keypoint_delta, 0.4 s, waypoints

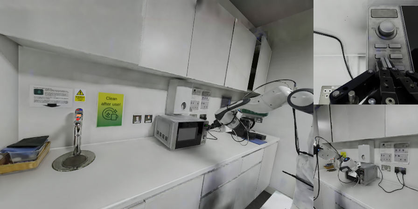R 537 292 1085, -34 70 62, -88 0 -48, 0. Camera 461, 1 9 100, 99 -11 0

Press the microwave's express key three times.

R503500494504501502496501498
